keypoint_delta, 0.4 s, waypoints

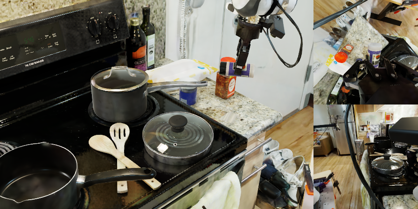R 265 626 1235, -12 99 2, -19 0 -98, 45. Camera 821, 0 53 85, 100 -1 0

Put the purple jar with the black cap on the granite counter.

R536568510491500461506501540
